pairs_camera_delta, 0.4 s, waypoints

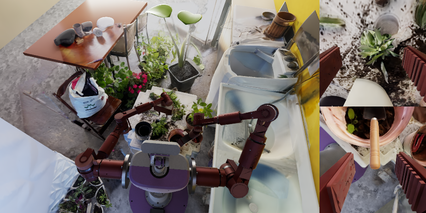R 192 254 1238, -10 42 90, 84 -45 30, 40. L 31 78 1507, 0 55 83, 93 30 -20, 62. Camera 1383, 1 -55 -84

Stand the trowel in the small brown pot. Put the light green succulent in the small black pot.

R: position x=+2 y=+30 z=+45 rotation rx=-0.1 ry=+0.1 rz=+0.0 | L: position x=-1 y=+39 z=+60 rotation rx=+0.0 ry=-0.9 rz=-1.4
